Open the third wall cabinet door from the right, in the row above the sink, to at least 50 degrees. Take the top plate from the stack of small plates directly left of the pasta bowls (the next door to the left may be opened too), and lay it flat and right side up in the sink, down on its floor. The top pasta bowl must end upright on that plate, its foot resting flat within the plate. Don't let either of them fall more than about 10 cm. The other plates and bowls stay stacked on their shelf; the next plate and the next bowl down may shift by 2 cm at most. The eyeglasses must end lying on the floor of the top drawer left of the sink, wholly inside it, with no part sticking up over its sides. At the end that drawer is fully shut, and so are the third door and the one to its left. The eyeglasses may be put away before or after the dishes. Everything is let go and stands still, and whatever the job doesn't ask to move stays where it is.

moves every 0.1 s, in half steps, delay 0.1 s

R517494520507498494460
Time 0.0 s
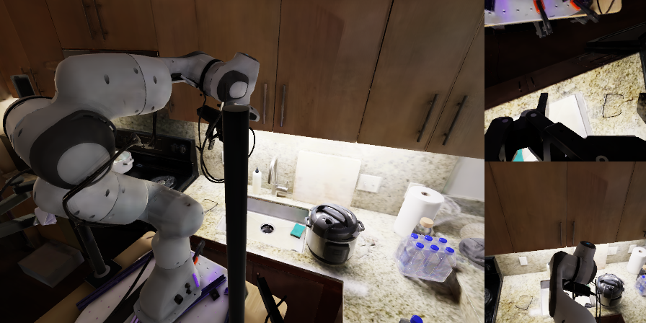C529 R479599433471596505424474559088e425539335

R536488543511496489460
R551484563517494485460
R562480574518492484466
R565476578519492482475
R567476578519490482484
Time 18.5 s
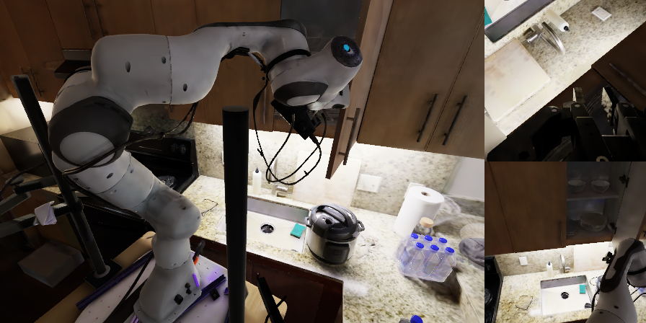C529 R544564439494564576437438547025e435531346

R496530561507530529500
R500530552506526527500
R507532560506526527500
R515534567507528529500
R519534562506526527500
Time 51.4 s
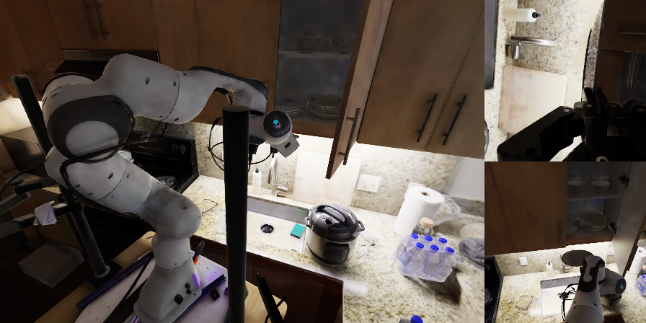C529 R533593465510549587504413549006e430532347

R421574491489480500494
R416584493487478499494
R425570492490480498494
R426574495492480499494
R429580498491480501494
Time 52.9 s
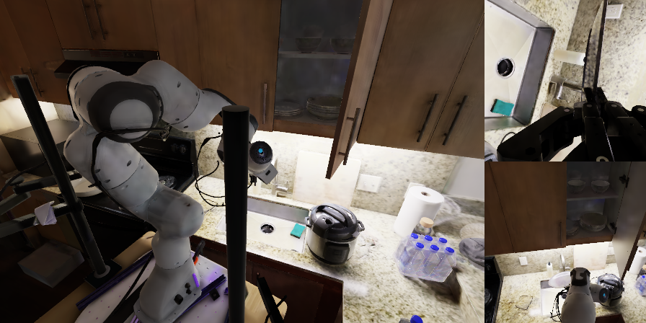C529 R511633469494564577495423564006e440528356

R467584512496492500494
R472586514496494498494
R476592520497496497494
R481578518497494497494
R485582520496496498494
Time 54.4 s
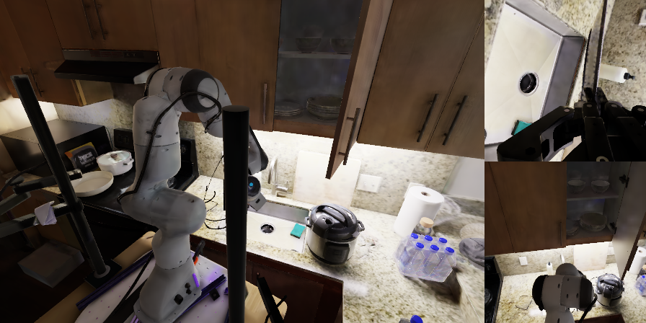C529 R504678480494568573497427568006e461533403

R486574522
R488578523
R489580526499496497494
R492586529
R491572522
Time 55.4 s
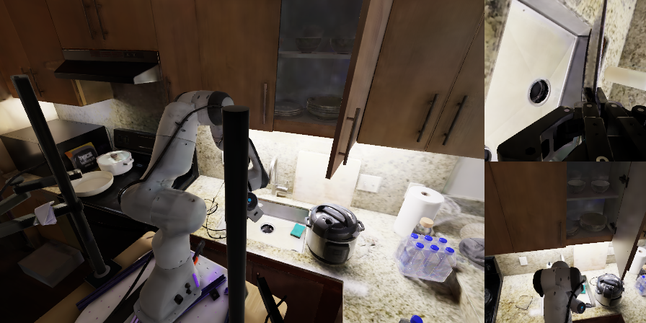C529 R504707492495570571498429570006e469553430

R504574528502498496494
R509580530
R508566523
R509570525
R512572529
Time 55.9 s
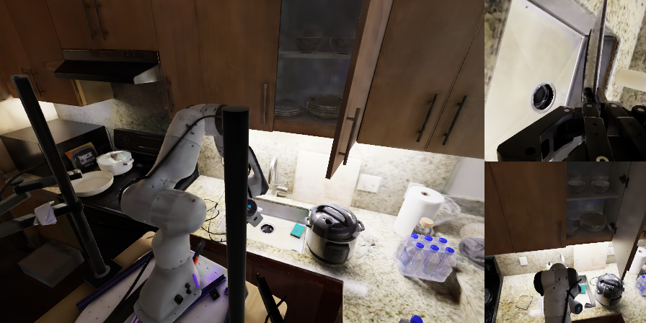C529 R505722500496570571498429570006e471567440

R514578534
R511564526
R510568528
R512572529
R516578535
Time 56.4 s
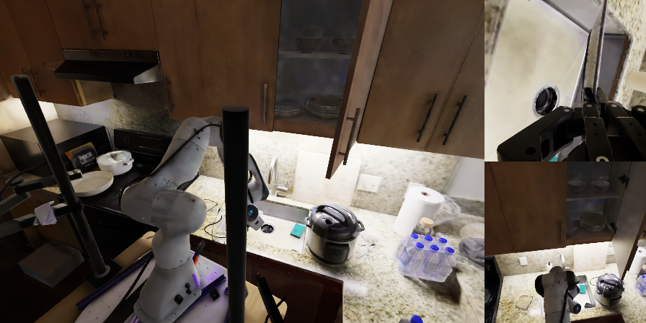C529 R507734507496570572497428570006e473581446

R512566527
R512572527
R514576528496500498494
R517582531
R519590532
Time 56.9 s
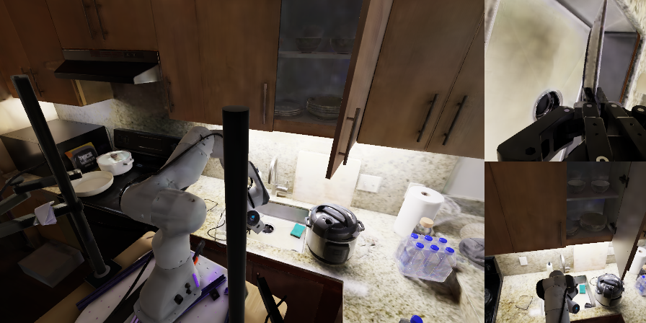C529 R509746514495569572497427569006e474593449

R517596531494498498494
R514574519494498498494
R510568513493496497494
R509564508492494499494
R508564508490492498494
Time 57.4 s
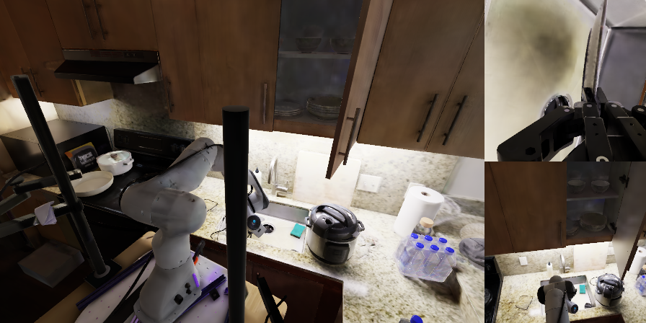C529 R512759520496569572497428569006e475609450

R507566505488492497494
R504564495482492497494
R502562486477492497494
R498558480476492496494
R496552479474492495494
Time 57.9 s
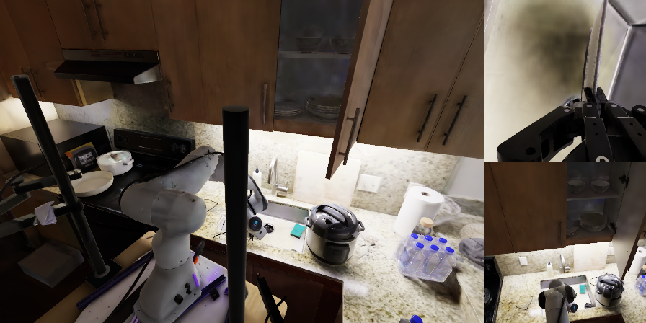C529 R514769521496574567497432574006e474620449

R494542478478492495494
R494542473476492496494
R493546465474492495493
R493548460472492495493
R493544460476494494493
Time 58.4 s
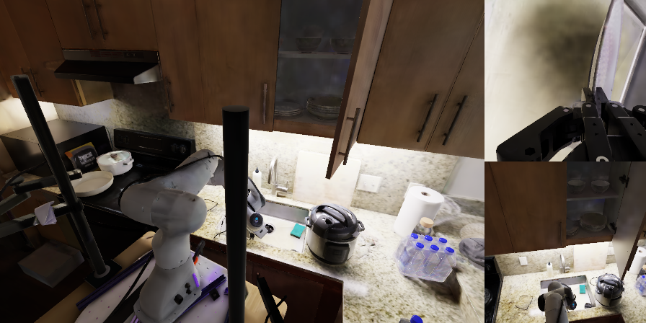C529 R514774522495579561497439579008e473625449

R493544460477494492492
R494544458475492492491
R495544456475492494491
R495542456475492494491e484528497
R496538459477492492490
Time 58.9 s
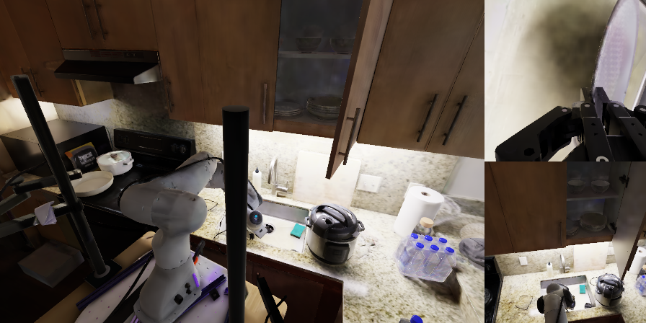C529 R514777521495584555497445584010e471628449

R494532463482492492490
R493528465485492494490
R493524465487494495490
R493524465487494495490
R493522465487494495490
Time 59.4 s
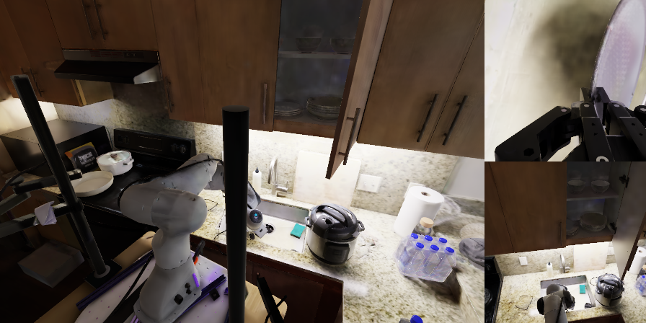C529 R514778520495585552496447585011e471629448

R494520467489494495490
R494516473491496496490
R496510483494496498490
R498502490
hold
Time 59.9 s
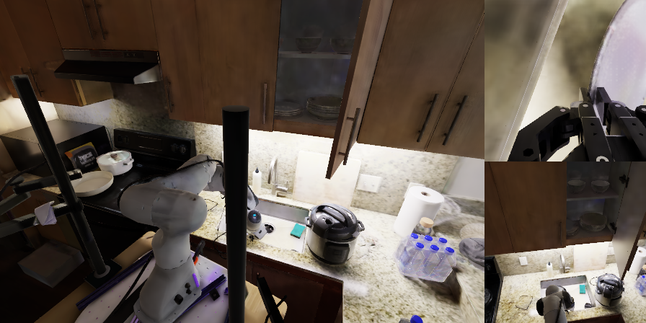C529 R513782516496588548493452588012e470631448

R502496501
R502494501
R500494500
R500496500
R500496500
R500496500
R500496500
R500496500
R499496502
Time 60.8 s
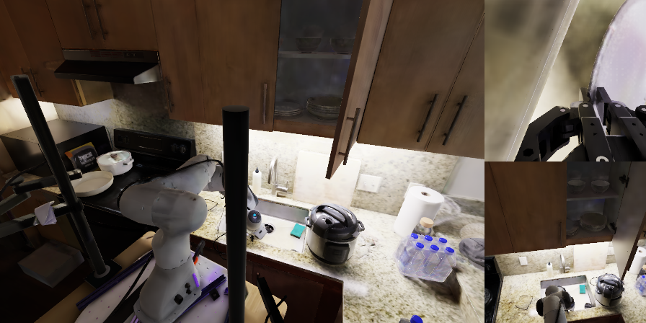C529 R514782516496588547492452588012e469631448

R499496502
R499496502
R499496502
R499496502
R498496504
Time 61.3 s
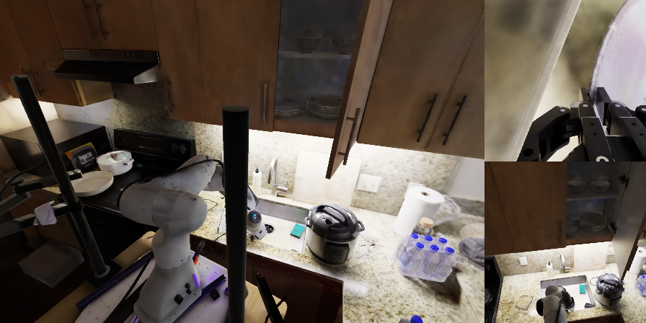C529 R514782516496588547492453588012e469631448

R498496504
R498496504
R498496504
R498498504502500501532
R498498504502500501533
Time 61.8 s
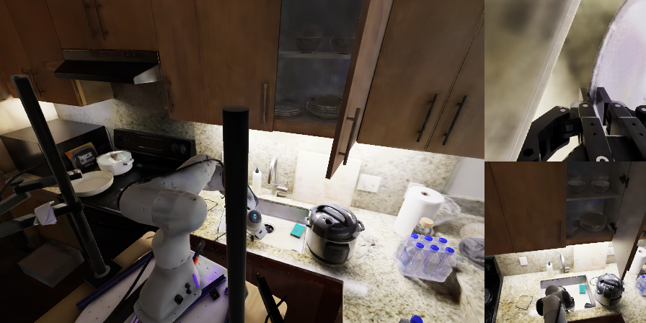C529 R514781516496588547492453588012e470630449

R498498504502500501532
R499498506502500501524
R500498504502500501515
R501500503500500500506
hold
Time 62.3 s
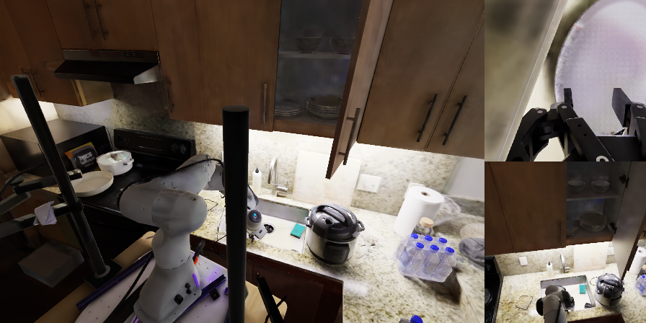C529 R513781516496588548492452587045e470628449

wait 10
R503472499
R503440499
R505394498
R505354498
R499328487
R491318470501498498500
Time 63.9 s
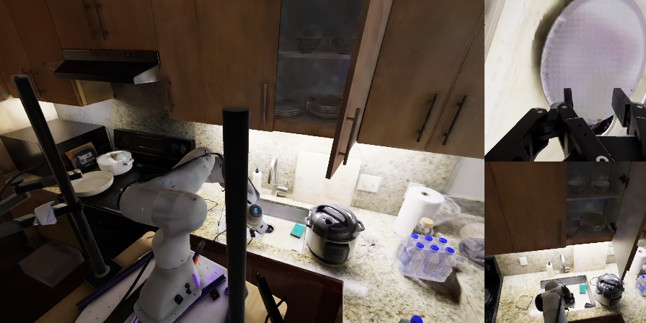C529 R515770518497588548494452587045e470619451

R484364465
R473370445
R465370433504498502500
R463356423507498503500
R463338423510500502500
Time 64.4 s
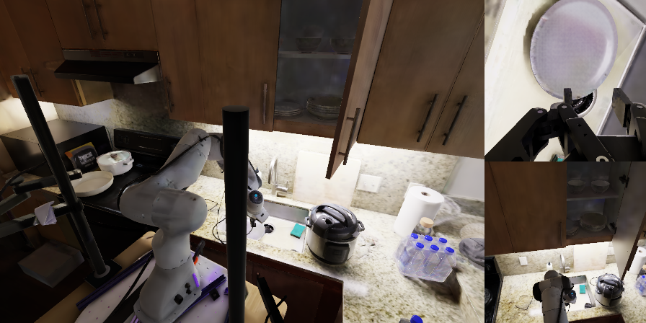C529 R514745511497588547494452588045e469591450

R472370443510500502500
R478364445510500502500
R479360443511498500500
R485346439513500501500
R487330438513500501500
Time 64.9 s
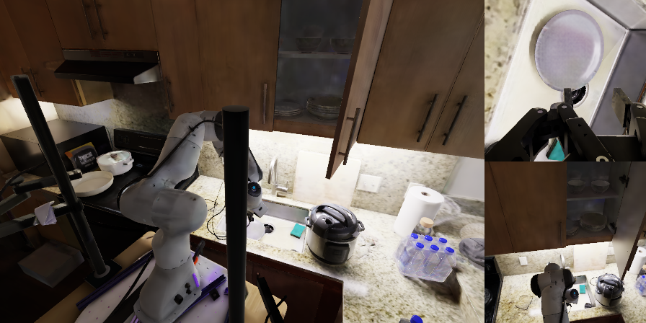C529 R511725501497587549495451587045e468570443

R491366455513498501500
R491362455513498501500
R492358451511498500500
R495344446511498500500
R498330443511500500500
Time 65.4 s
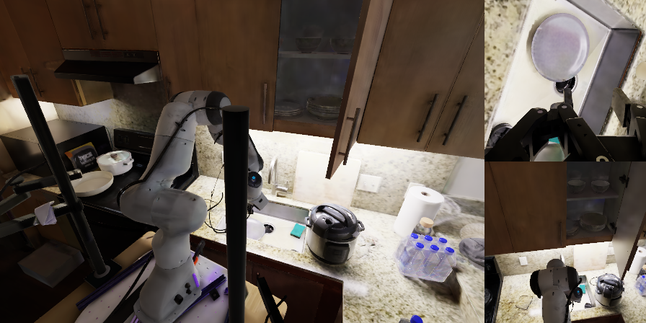C529 R510703492497585552495447585045e465551429

R498366458511502500500
R499362456509502499500
R499360452509502499500
R504346445509504499500
R506330444509506499500
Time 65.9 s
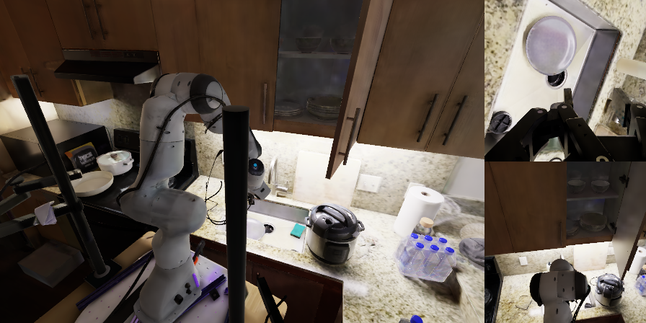C529 R511680484496583555495445583045e460535409

R505366457509506499500
R506362459512506498500
R509358458512508498500
R521344457510510498500
R527328457512512498500
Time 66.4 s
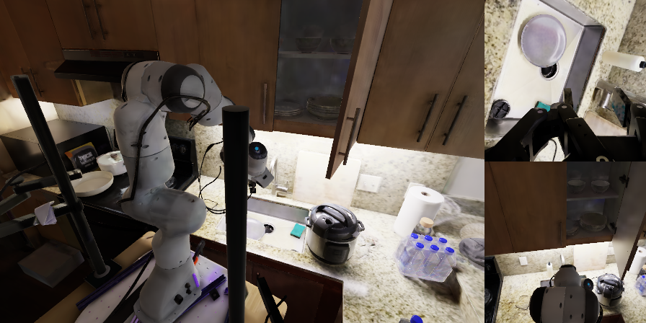C529 R513655477498582557498443582045e451527382

R532322459512514498500
R531322463513514499500
R535326469511516500500
R540332473511518500500
R547336481509520499500
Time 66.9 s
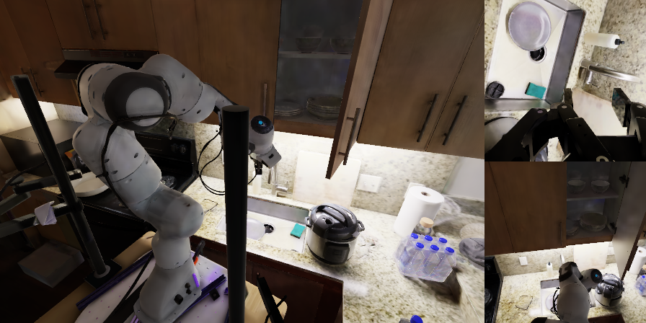C529 R520628471503579561503439579045e440527361

R557336489507520499500
R562336496506520501500
R567336500506520501500
R574340505504522502500
R578342511504522502500
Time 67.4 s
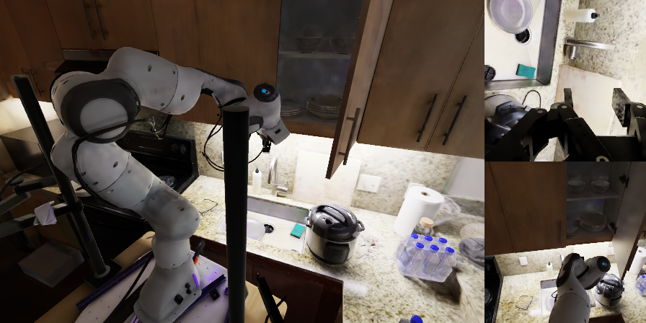C529 R530600468512576563513436575045e429529355

R585350525502524501500e521488542
R595358538502524501500
R607376561501526503500
R617392578500528504500
R614422585498526506500
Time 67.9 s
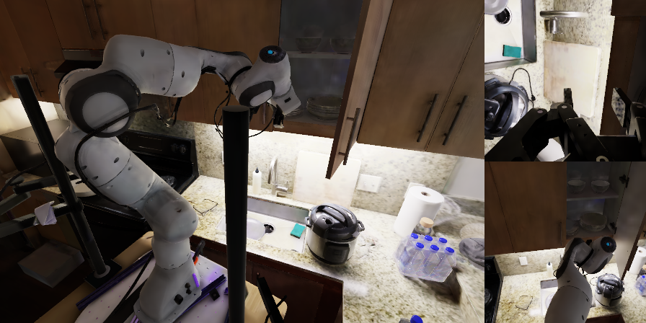C529 R545572472525574562526433570045e432528362

R606444588496522505500
R598458587496518505500
R576466567498514504500
R573470568499512502500
R574472571499514502500
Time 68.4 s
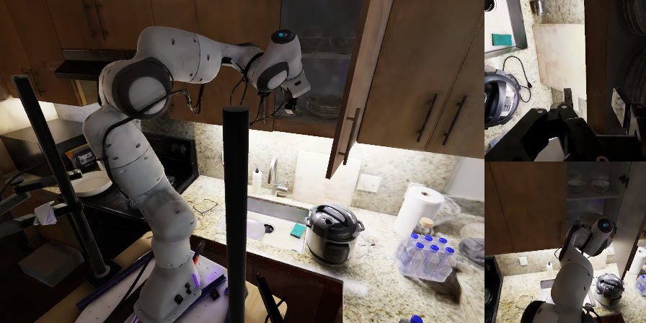C529 R559567485530576557535435567045e444526375

R579474579499516502500
R566478569499512502500
R571480574501512503500
R575480575502514501500
R580478582500516500500
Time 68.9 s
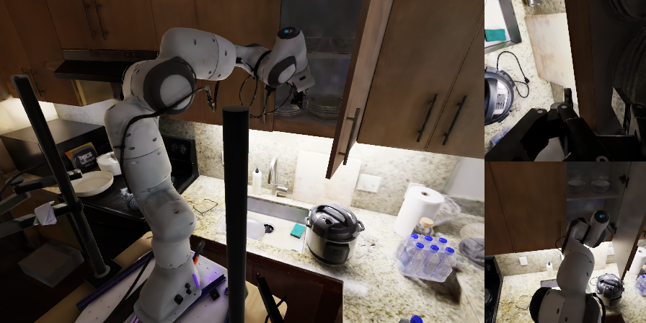C529 R568566495535577553542436565045e454527384

R568480570500512500500
R570482575501512503500
R571484578501512503500
R576484587501512503500
R558486573501508503500
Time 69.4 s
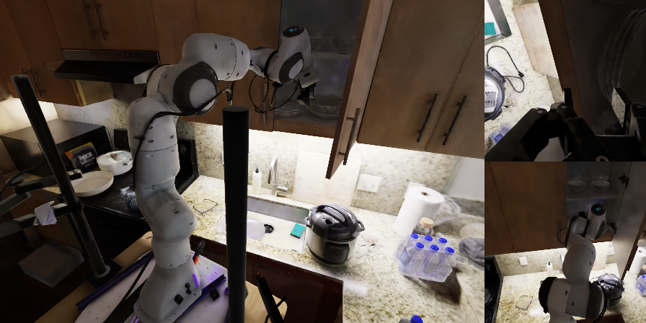C529 R579565506539577549547437561045e464531394

R556490574501506503500
R551490569
R548490566499504502500
R542490559
R538492553
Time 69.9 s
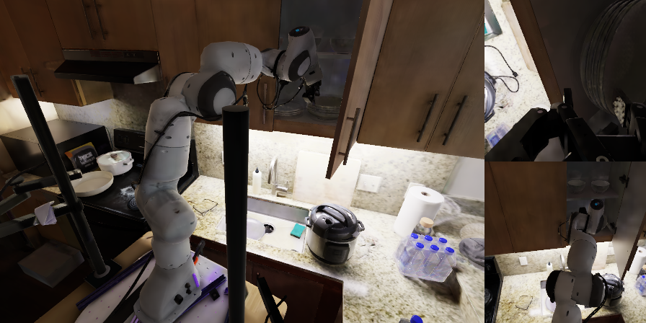C529 R587565515540578548550437560045e474537403

R532492546
R529492540
R524494536
R521494533
R519494532
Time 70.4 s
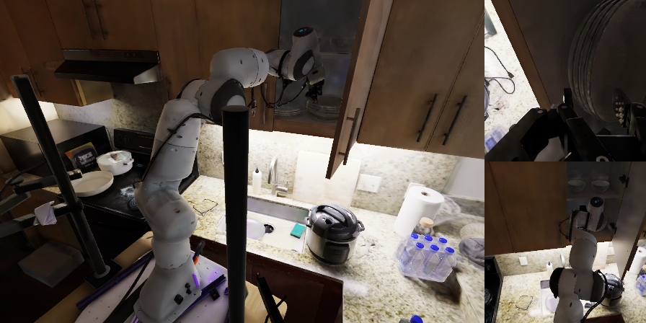C529 R591565521540578548550437560045e479542408

R518494529
R516494529
R512494523
R509494519
R507494514
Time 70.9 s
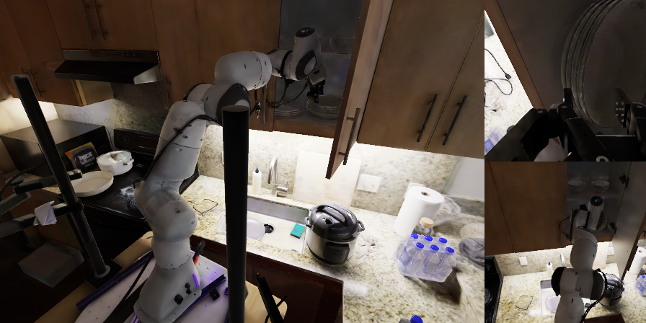C529 R593566523540578548550437560045e482544410

R504494510
R502494510
R502494510
R502494510
R503496508
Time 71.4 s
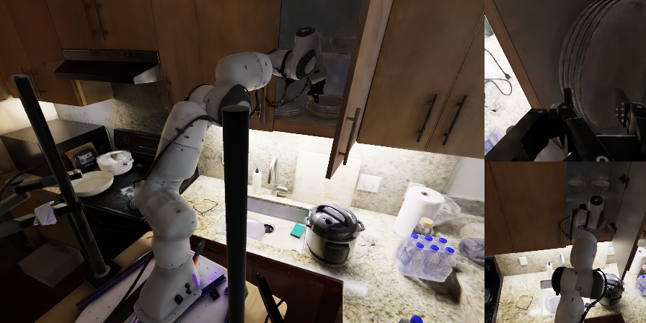C529 R593565524540578548550438560045e483546412

R503498503
hold
hold
hold
hold
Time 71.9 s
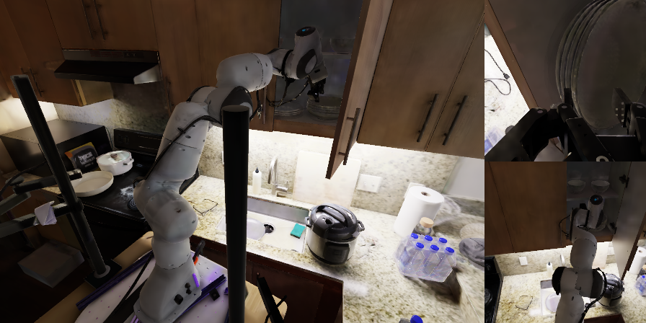C529 R594565525541578548550438560045e484547413

hold
R501512503
R507524505499500502500
R509534508
R513538510498500504500
R509528508
R509520508
R509516510
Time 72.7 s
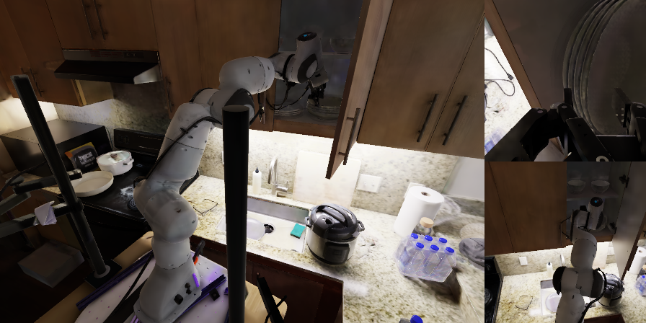C529 R595571526539580546551439561045e485548414

R508510508
R507512509
R507512509
R507512509
R509512510
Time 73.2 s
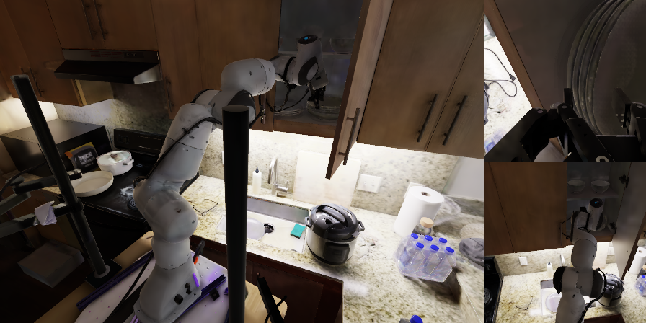C529 R596574526538580545552441561045e486550415

R508514512
R508512512
R507508509
R505502509
R506498507
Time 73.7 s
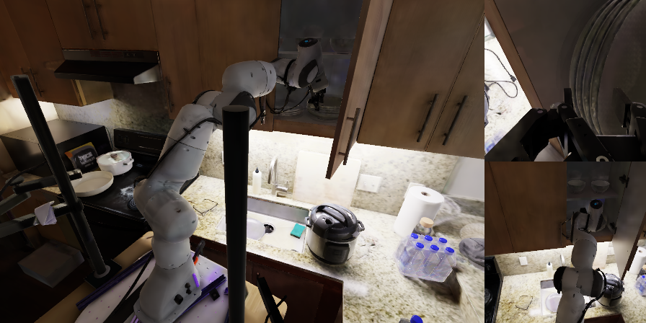C529 R596576527538581545552441561045e486550415

R504498506
R504498506
R503500503
hold
hold
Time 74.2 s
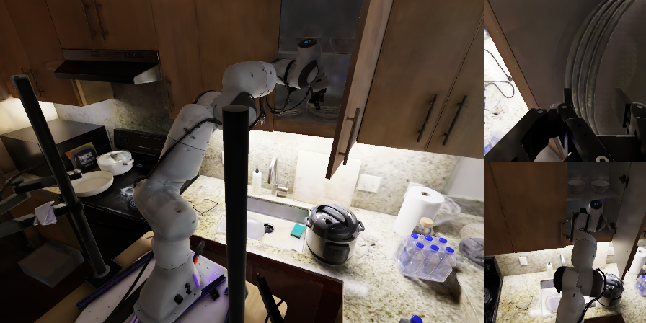C529 R597575528539579547551439560045e487551415

hold
R496502498
R496502498
R496500498
R496498498
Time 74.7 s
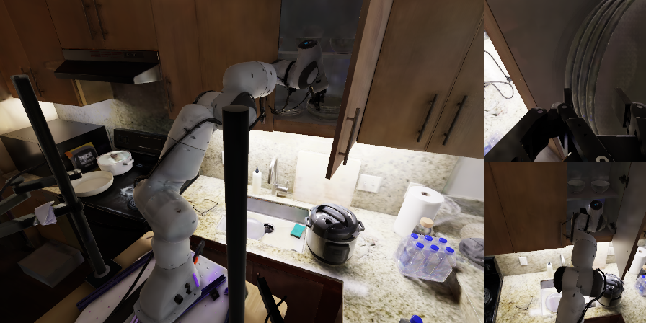C529 R597576528539579547551439560045e487551415

R496498498
R497498497
R497498497
R497498497
R497498497
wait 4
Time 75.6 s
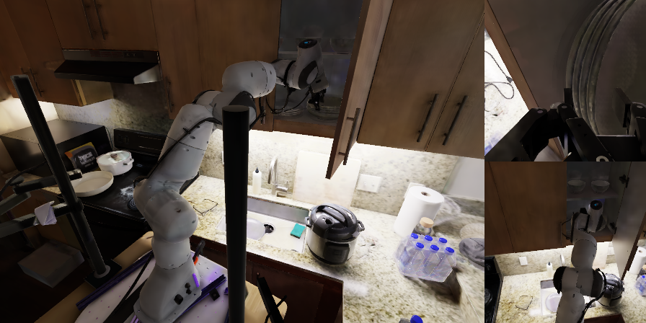C529 R597576528539579547551439560045e486550415

hold
hold
R502500501500500500465
R502500501500500500465
R502500501500500500467
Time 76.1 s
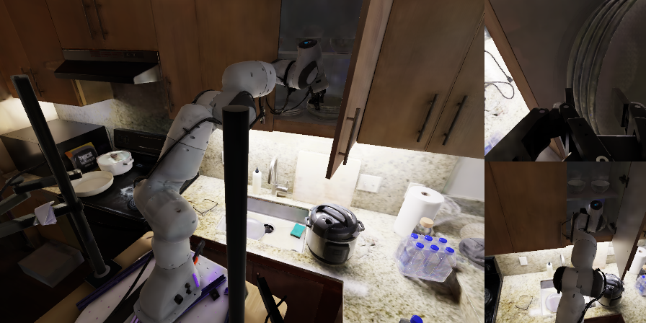C529 R597576528539579547551439560038e486550415

R502500501500500500477
R502500501500500500486
hold
hold
hold
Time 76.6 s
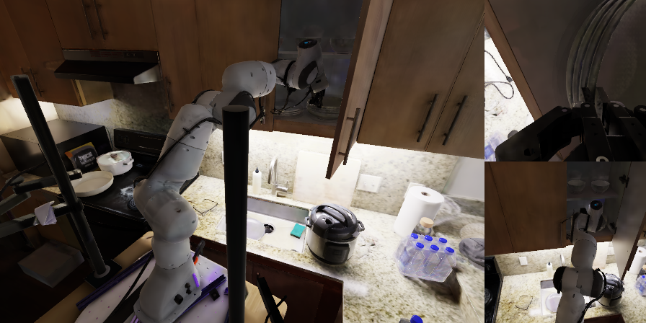C529 R597576528539579547551439560010e486550415

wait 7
R501504503
R505506504
R506508507
R508510508
R508508508
R508508508
R506506507
R506504507
R504504506
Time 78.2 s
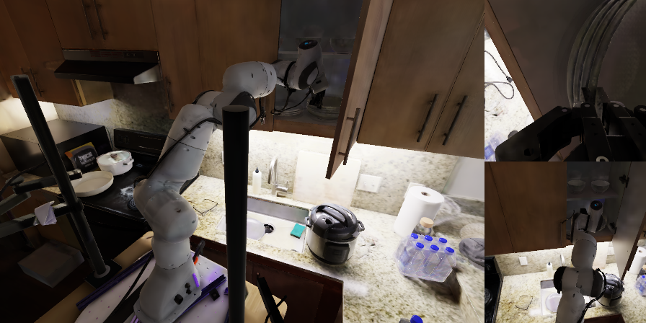C529 R597577528539579547551439560010e487551415

R504504506
R504504506
R502504505
R502504505
R503502503
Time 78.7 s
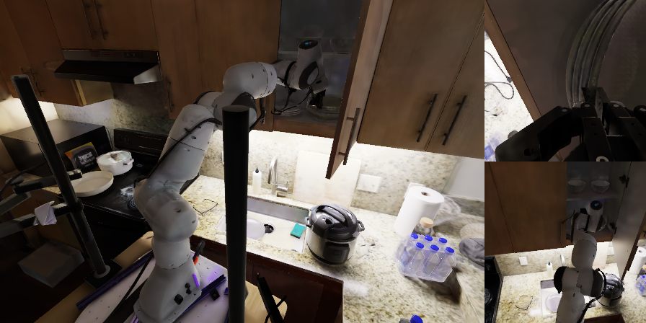C529 R598577528539579547551439560010e487551416

R501502503
hold
hold
hold
hold
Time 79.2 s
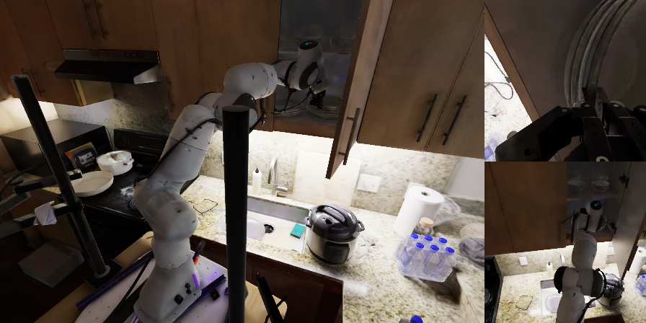C529 R598577529539579547551439560010e487552416

R498502499500500500490
R498502499500500500490
R498500499500500500492
R501498498500500500493
R501498498500500500493
R501498498500500500493
